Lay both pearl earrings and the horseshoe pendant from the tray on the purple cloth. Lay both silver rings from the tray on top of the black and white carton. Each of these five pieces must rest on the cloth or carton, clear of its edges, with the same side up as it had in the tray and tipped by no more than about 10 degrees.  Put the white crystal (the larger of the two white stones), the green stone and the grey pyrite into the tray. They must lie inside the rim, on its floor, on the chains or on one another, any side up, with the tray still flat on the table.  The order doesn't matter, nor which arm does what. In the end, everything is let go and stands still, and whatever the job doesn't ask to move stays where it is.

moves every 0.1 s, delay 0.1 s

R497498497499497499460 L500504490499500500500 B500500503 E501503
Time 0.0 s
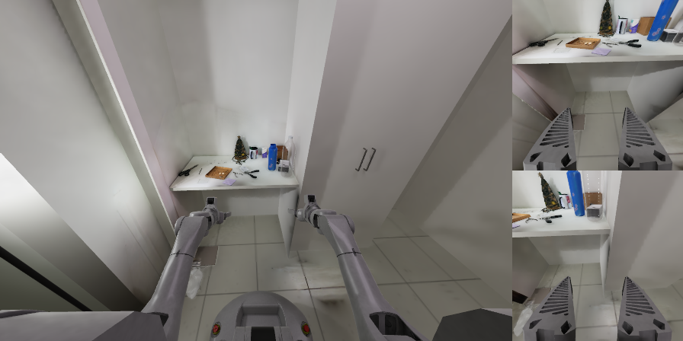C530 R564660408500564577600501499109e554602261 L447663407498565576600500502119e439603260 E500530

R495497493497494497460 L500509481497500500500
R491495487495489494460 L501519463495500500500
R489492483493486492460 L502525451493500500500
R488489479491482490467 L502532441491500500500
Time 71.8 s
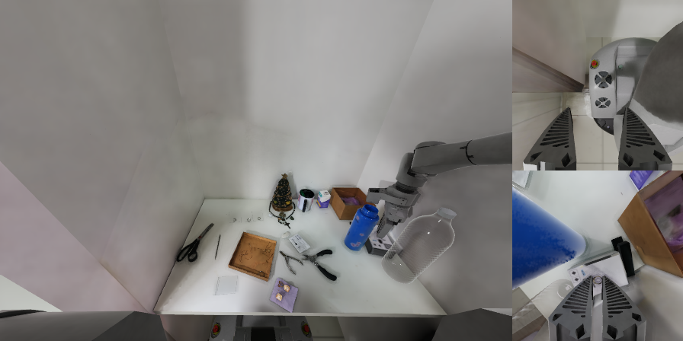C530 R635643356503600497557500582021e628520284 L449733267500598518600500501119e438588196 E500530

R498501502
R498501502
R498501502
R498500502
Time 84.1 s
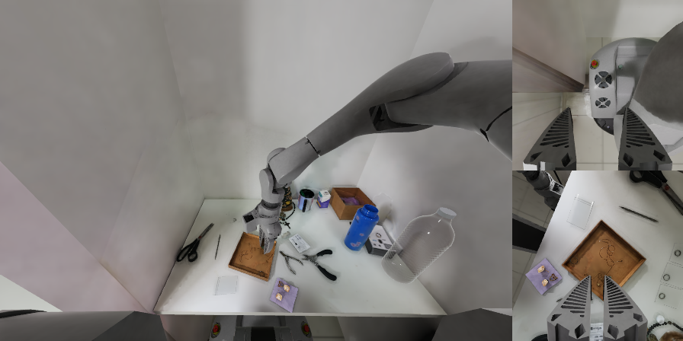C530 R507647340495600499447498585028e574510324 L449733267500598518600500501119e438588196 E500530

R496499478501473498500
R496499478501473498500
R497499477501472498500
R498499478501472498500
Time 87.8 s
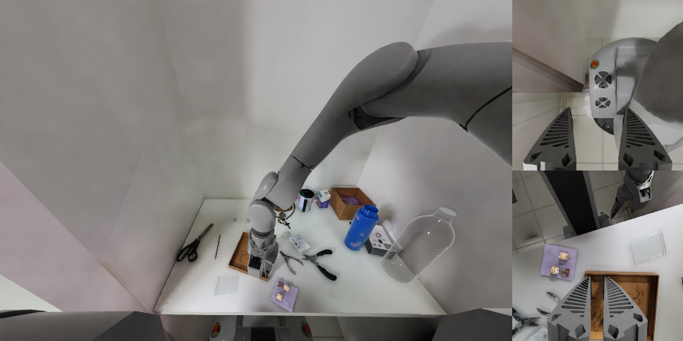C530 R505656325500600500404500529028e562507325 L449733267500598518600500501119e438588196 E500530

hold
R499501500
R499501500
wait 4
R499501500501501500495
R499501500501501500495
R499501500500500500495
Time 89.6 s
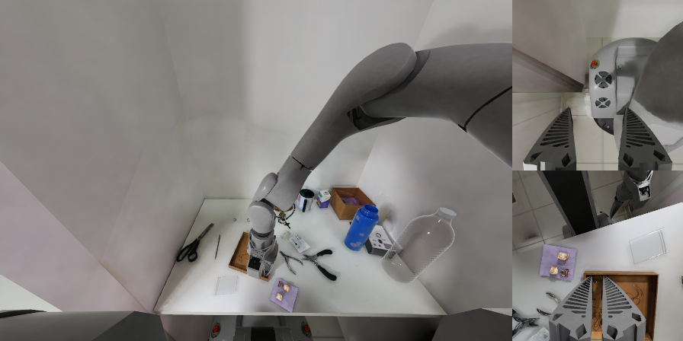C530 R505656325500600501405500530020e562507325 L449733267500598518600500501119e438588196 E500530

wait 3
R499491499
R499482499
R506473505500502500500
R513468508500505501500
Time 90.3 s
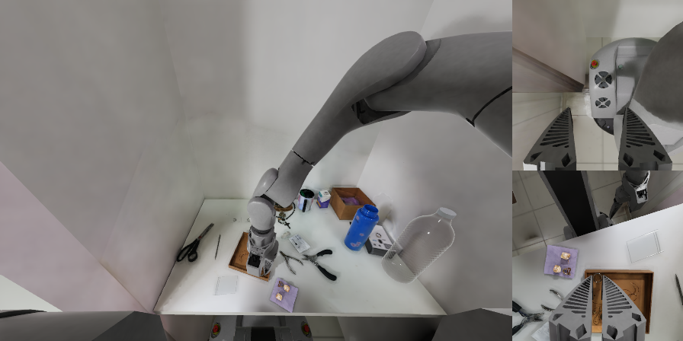C530 R506650325501600501405500531020e565502323 L449733267500598518600500501119e438588196 E500530

R526472518500514501500
R538479526499521501500
R547483533500525501500
R548483534500526501500
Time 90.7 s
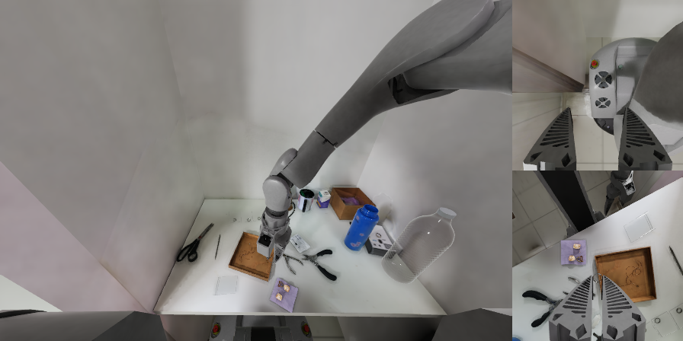C530 R520641334499600500416499554020e578495319 L449733267500598518600500501119e438588196 E500530

R548483534500527501500
R549483536500527501500
R550485537501527501500
R550486537501527501500
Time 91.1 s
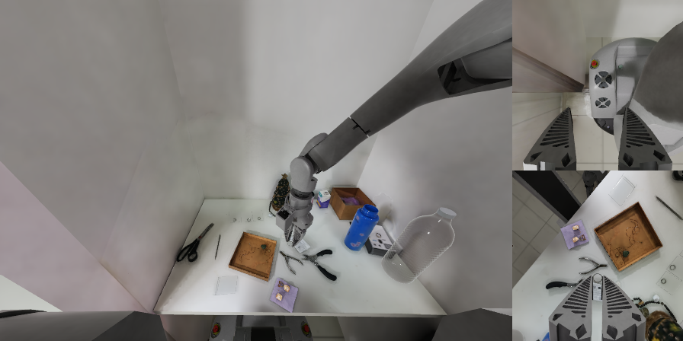C530 R539635346498600500442499581020e594493313 L449733267500598518600500501119e438588196 E500530

R551487536500527501500
R551488536500527501500
R552490536500527501500
R552491535500527500500
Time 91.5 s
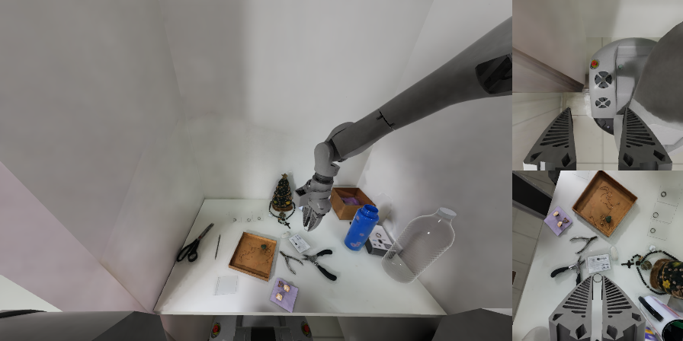C530 R562629362496600500481499598020e605495306 L449733267500598518600500501119e438588196 E500530

R553491535500527500500
R554492533500527501500e516518494
R556495528499527501500e515521495
R555496525499528501500
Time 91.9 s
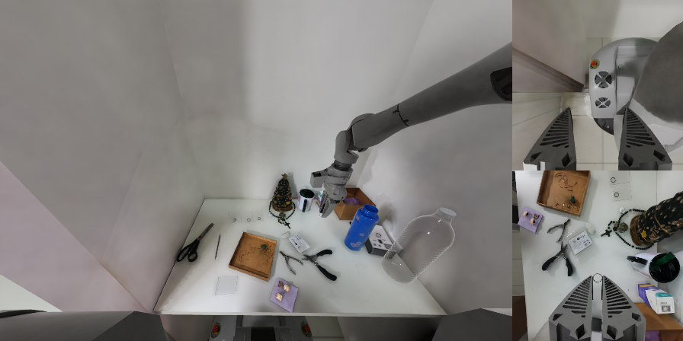C530 R580626373495600502514499599020e610499303 L449733267500598518600500501119e438588196 E500530

R558498518500523500500
R560499511500518499500
R563501500499515498500
R563502495500514498500
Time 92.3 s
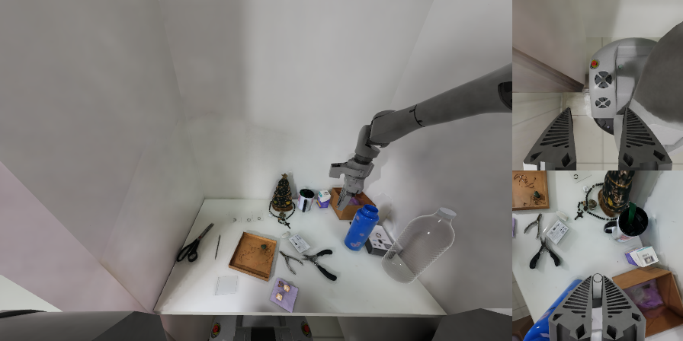C530 R603624379497600503541498591020e615504300 L449733267500598518600500501119e438588196 E500530

R563503493500513498500e518517483
R563501493501513498500e517518484
R551506484499511498500
R541507478496506498500
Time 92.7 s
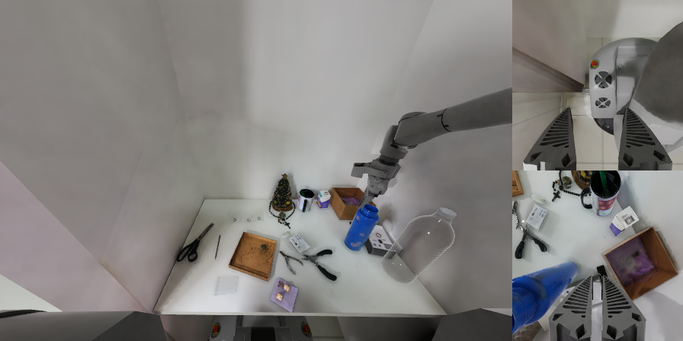C530 R626625375500600504555497583020e620509295 L449733267500598518600500501119e438588196 E500530

R524506480496502498500
R513507483497501498500
R507517483497500498500e507514493
R508526485e507520494
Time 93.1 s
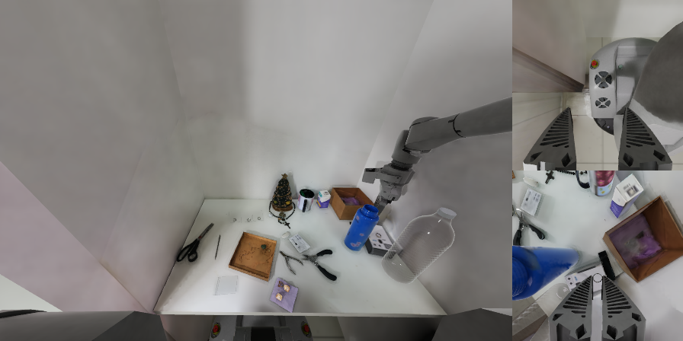C530 R633627370503600501556498582020e622511293 L449733267500598518600500501119e438588196 E500530

R505533484
R504530491
R501523497
R501518498
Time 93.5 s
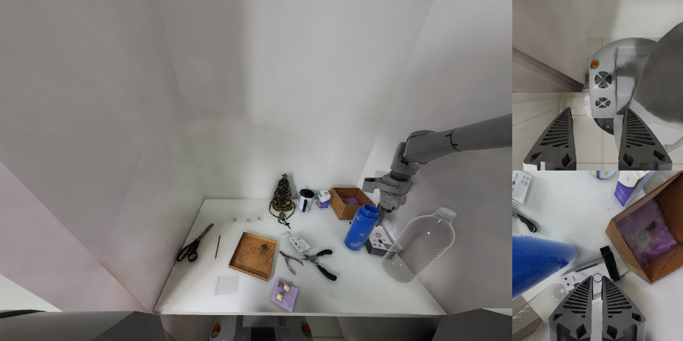C530 R634638366503600499557499582020e623517292 L449733267500598518600500501119e438588196 E500530

R501512499
R500509499
R500506500
R500505500
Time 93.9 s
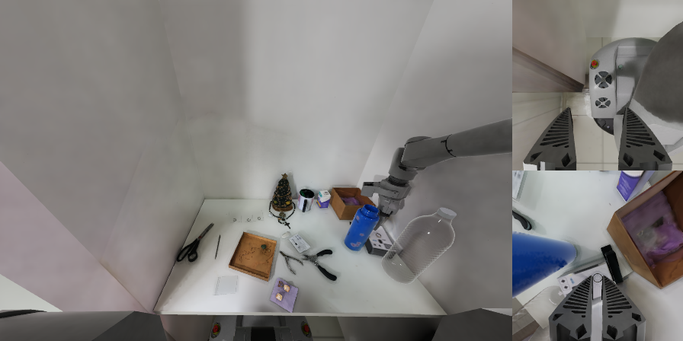C530 R635642365503600498557499582020e623519293 L449733267500598518600500501119e438588196 E500530

R500504501
R500503501
R500502501
R500502501
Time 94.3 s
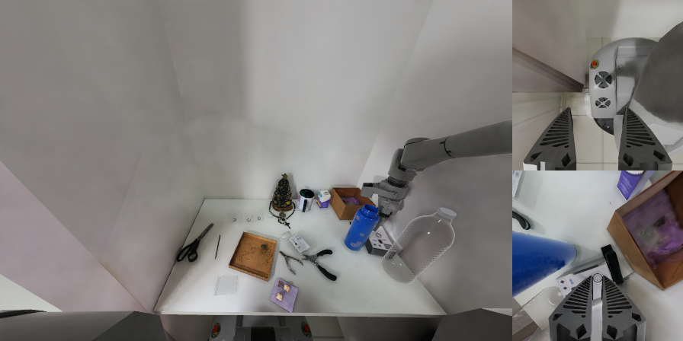C530 R635643365503600498557499582020e623519293 L449733267500598518600500501119e438588196 E500530

hold
hold
hold
hold
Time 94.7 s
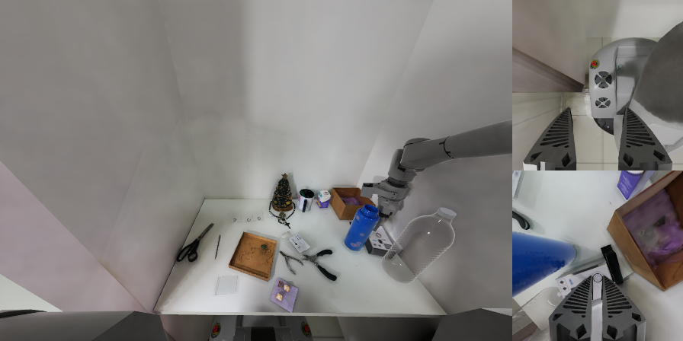C530 R635643365503600498557499582020e623519293 L449733267500598518600500501119e438588196 E500530

R500500500500500500514
R500500500500500500510
R500500500500500500505
hold
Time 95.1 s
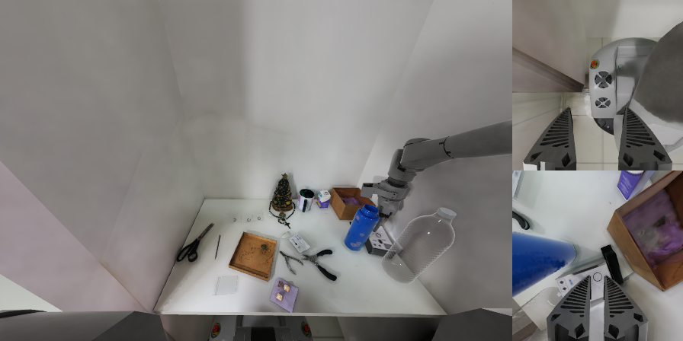C530 R635643365503600498557499582030e623519293 L449733267500598518600500501119e438588196 E500530

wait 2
R500492500
R499484500
R500470500
R501459500
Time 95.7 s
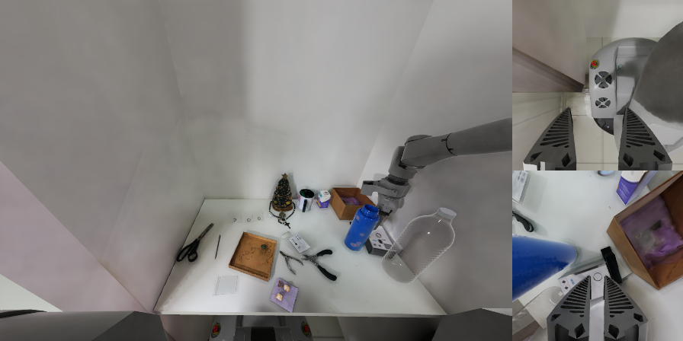C530 R634635366503600498557500582030e623516293 L449733267500598518600500501119e438588196 E500530

R498464512501500500500
R495473522503500501500
R484485526504501502500
R474494525505503503500
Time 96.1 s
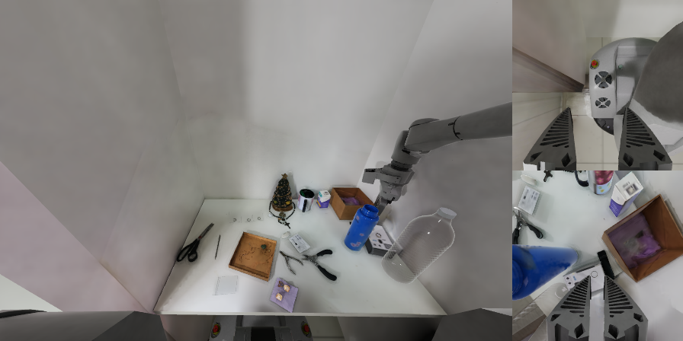C530 R629625375500600504558497582030e622512294 L449733267500598518600500501119e438588196 E500530

R462502515504509502500
R450505506502514502500
R445506501502515502500
R447508499502515501500
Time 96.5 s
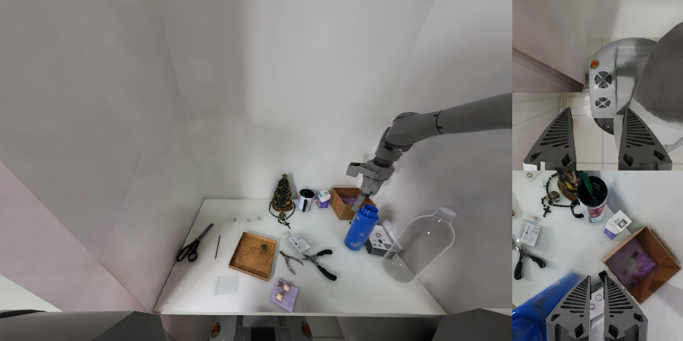C530 R610626381497599510571495571030e619513298 L449733267500598518600500501119e438588196 E500530

R448511497501515501500
R449513497500515501500
R449517499500515502518
R450519502501515502518
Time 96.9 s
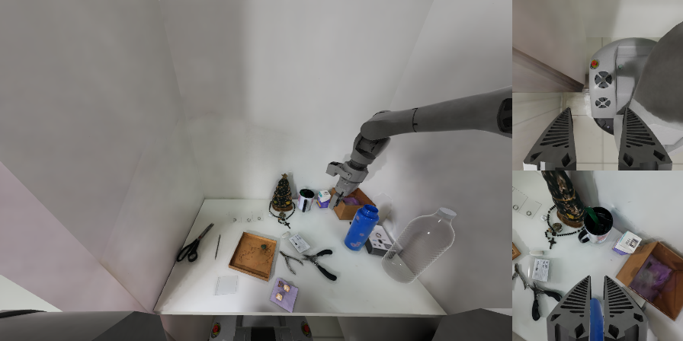C530 R584629384496599516587496550042e614518304 L449733267500598518600500501119e438588196 E500530

R452521505502515501510
R451522510502514501500
R449522513503514502500
R448521514503515502500
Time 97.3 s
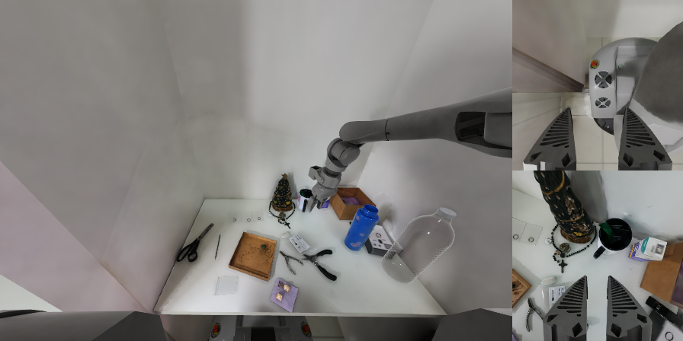C530 R566636388497598520595496531047e608523310 L449733267500598518600500501119e438588196 E500530

R447521513503515502500
R447520514503514502500
R451519512503513502500
R456518510503512502500
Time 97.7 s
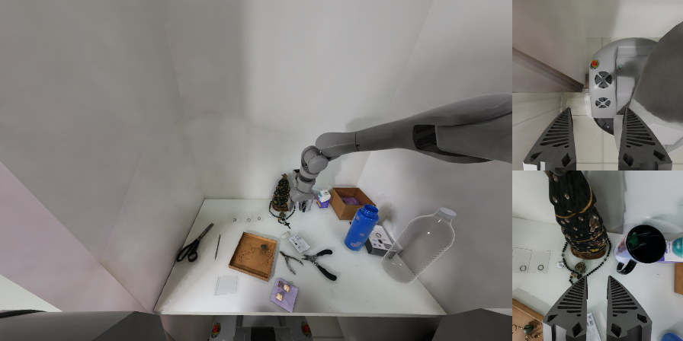C530 R545643394499597525599499510047e598528317 L449733267500598518600500501119e438588196 E500530

R468514507502509501500
R477510504501506501500
R488506502
R496503500
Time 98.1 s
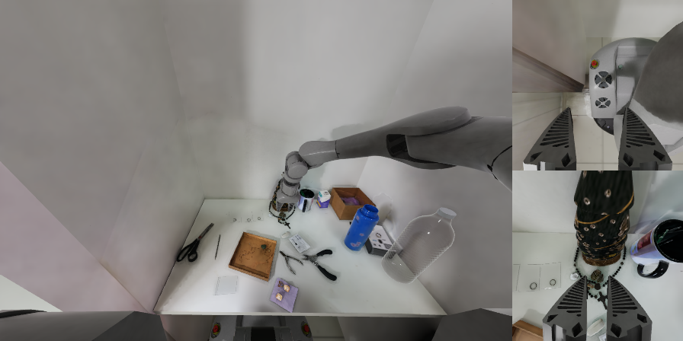C530 R535647396500596527600500500047e592532320 L449733267500598518600500501119e438588196 E500530

hold
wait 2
R501507503
R502514505500502499500
R502516503
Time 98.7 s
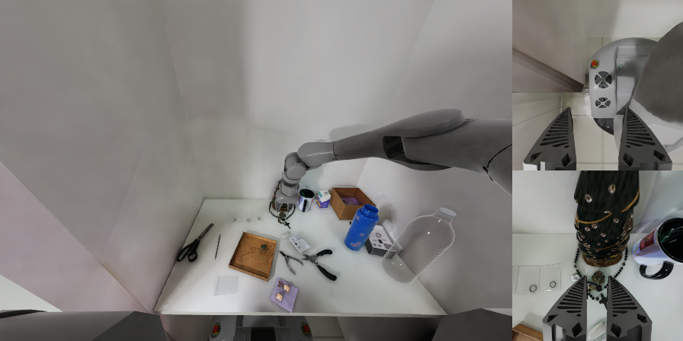C530 R535649398500596527600500499047e590534320 L449733267500598518600500501119e438588196 E500530

R501515501
R502512501
R502510500e497498502
R502507500e497496502
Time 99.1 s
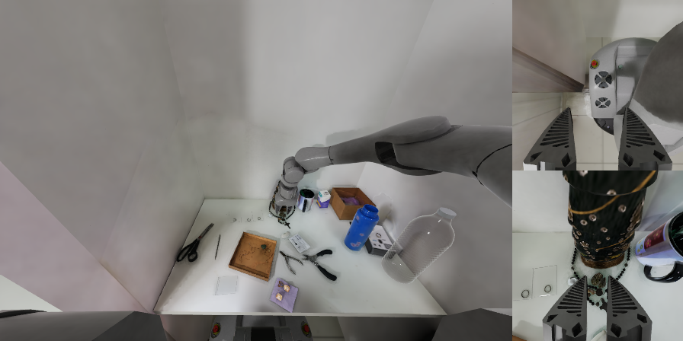C530 R536655397501596526600499498047e588536321 L449733267500598518600500501119e438588196 E500530

R499501503
R500500503
R501501502
R501501501
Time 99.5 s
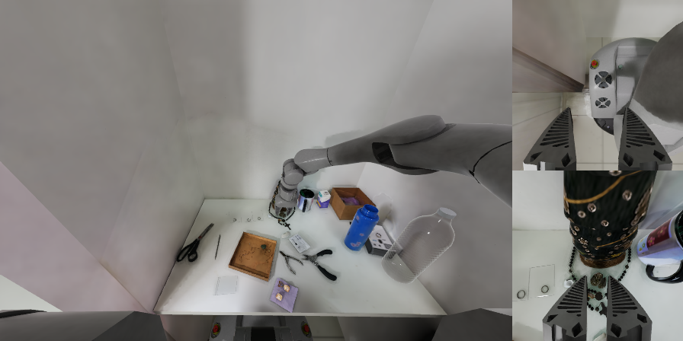C530 R535654398501596527600500498047e587536321 L449733267500598518600500501119e438588196 E500530

hold
R501501499500499500495
R502501499500499500495
R501501500500499500494
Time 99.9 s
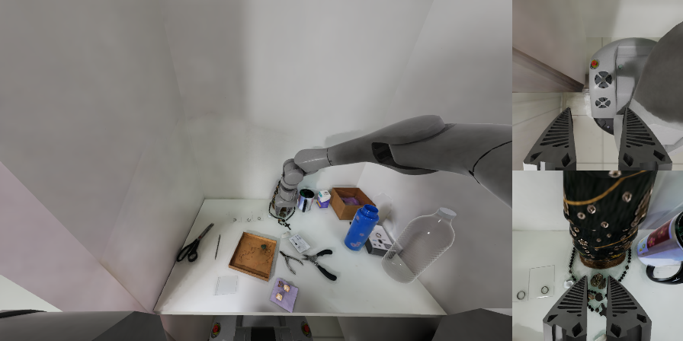C530 R535655398501596527600500498042e587536321 L449733267500598518600500501119e438588196 E500530

R500500500500500500494
R501500500500500500494
R501500500500500500494
R501500500500500500494
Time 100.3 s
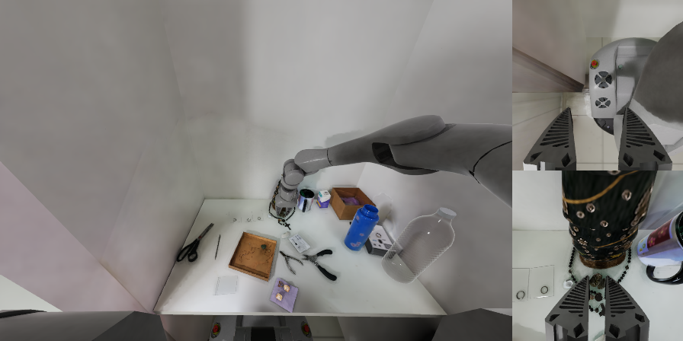C530 R535655398501596527600500499036e588536321 L449733267500598518600500501119e438588196 E500530

R500500500500500500495
R500500500500500500507
hold
hold
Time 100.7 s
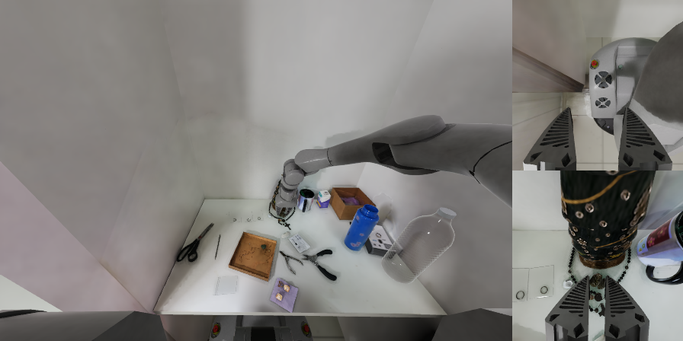C530 R536655398501596527600500498036e588535321 L449733267500598518600500501119e438588196 E500530

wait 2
R500492498
R500484497
R494477491500497500500
R487475486500494500500
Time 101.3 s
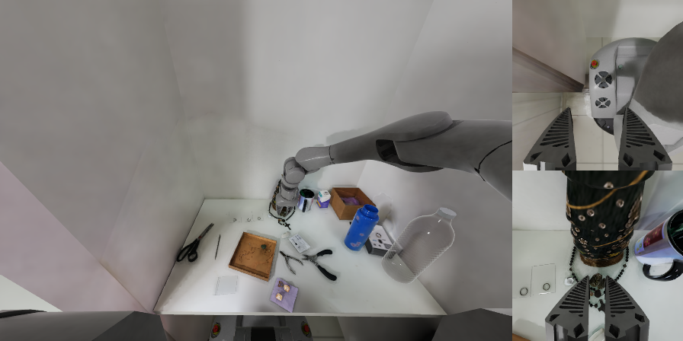C530 R535650396501596527600499501036e590533321 L449733267500598518600500501119e438588196 E500530

R475483475500486501500
R466492466500479501500
R461497458500475500500e500484501
R459498456500473500500e496485502
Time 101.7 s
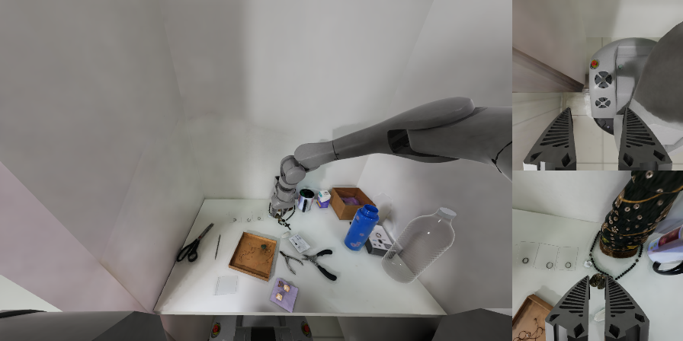C530 R524647383493596526596499527036e591527321 L449733267500598518600500501119e438588196 E500530

R456497457500472500500
R457499455500473500500
R458499454500473500500
R457499454499472500500
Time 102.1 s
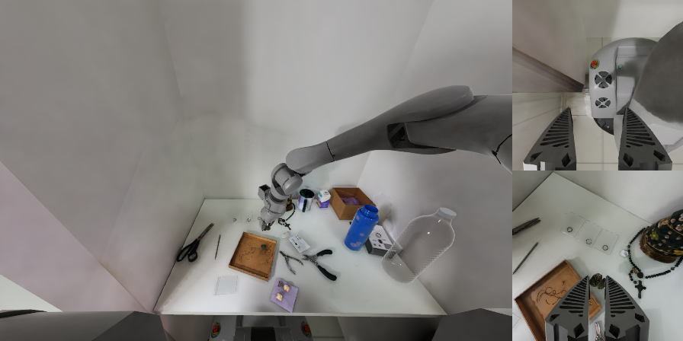C530 R507647365484596522579499562036e588523322 L449733267500598518600500501119e438588196 E500530

R457498456499473500500
R459498457500474500500
R467502465500479501500
R475505473500484501500
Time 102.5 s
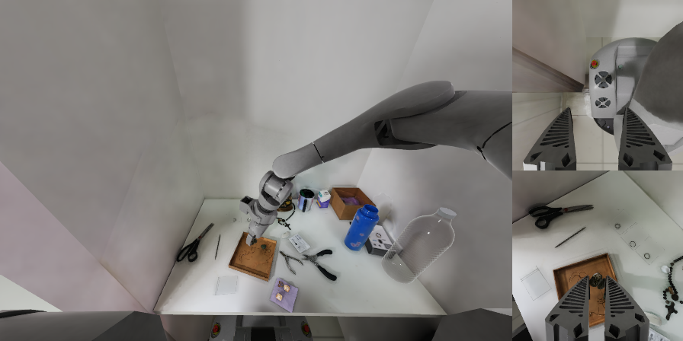C530 R492647349477596515552499585036e581522324 L449733267500598518600500501119e438588196 E500530

R484510483500491500500
R490513487499497500500
R494512494
R496510499
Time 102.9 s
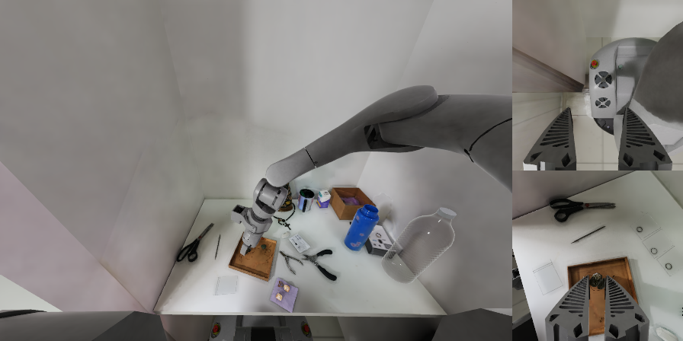C530 R488650344476596512545500589036e577524325 L449733267500598518600500501119e438588196 E500530

R498508501
R498506501
R498503501
R498502501
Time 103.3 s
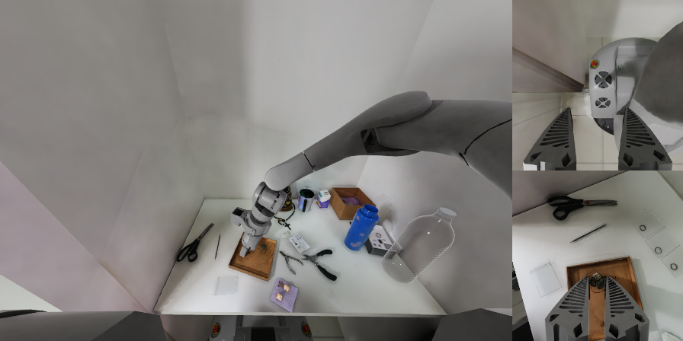C530 R487653344476596512545500589036e577526325 L449733267500598518600500501119e438588196 E500530

R498501501
R499501501
R499501502
R498501501
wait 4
R500500500500500500514
R500500500500500500510
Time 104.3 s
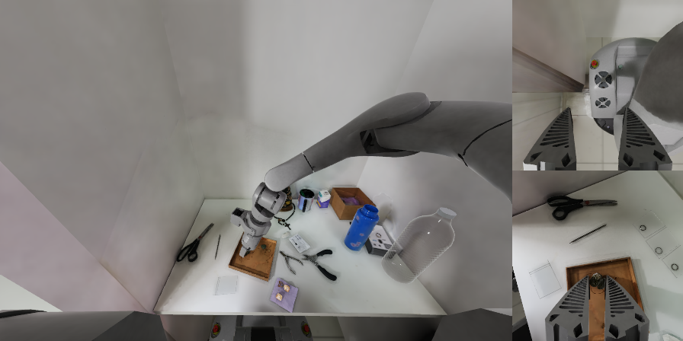C530 R487653344476596513546500589043e577526325 L449733267500598518600500501119e438588196 E500530

R500500500500500500505
hold
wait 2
R501491501
R502482501
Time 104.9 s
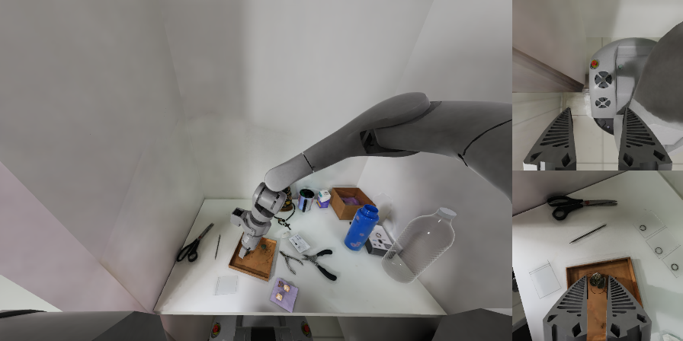C530 R487652344476596513546500589046e577525325 L449733267500598518600500501119e438588196 E500530

R510479505500495499495
R518482508500490497495
R529490513501483495494
R538497518501477493495
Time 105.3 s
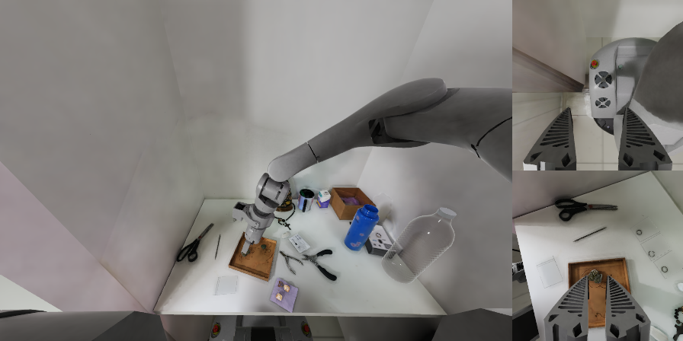C530 R493646346477597509532499595039e579519324 L449733267500598518600500501119e438588196 E500530

R544499520501475492500
R544499522501474492500
R543498521501474492500
R540497522501474493500
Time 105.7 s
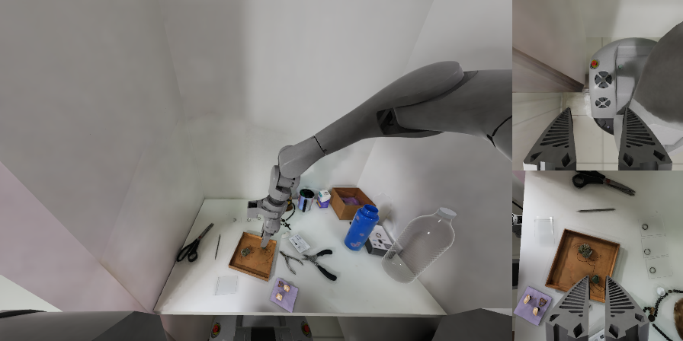C530 R511648354486599503494497600036e582513323 L449733267500598518600500501119e438588196 E500530

R539497521501473493500
R539497521501473493500
R535497519501475494500
R532497518501477494500
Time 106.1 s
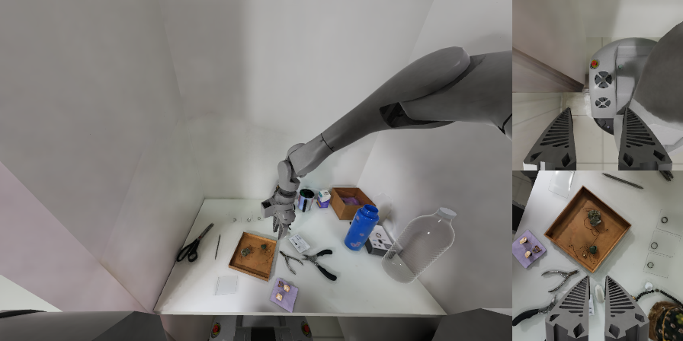C530 R528648362496600500456498590036e583509322 L449733267500598518600500501119e438588196 E500530

R524498514501484496500
R516498510501489497500
R509498505500494498500
R504497503
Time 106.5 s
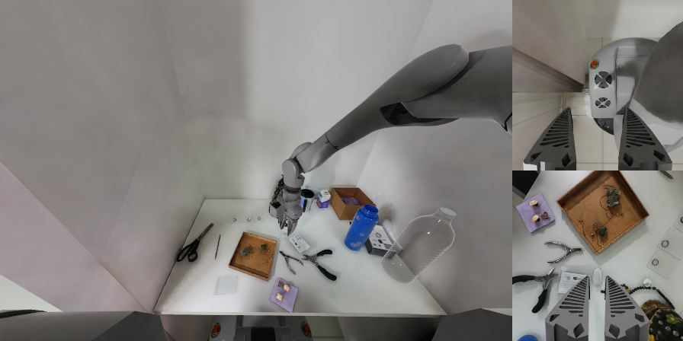C530 R535648365500600500441500581036e583507322 L449733267500598518600500501119e438588196 E500530

R502498502
R502499501
R503499501
R503499501
R502499501
